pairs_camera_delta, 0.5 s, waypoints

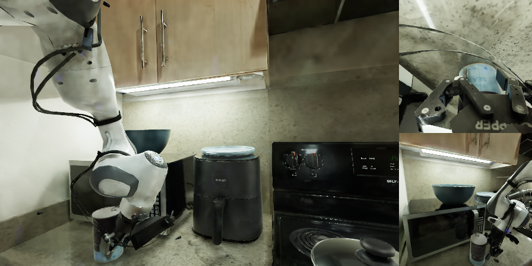R -257 362 600, -42 86 28, -52 2 -85, 57. Camera 391, -2 -100 -1

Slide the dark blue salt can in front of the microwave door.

position x=-57 y=+6 z=+22 rotation rx=-0.8 ry=+0.8 rz=-1.1 grip=-1
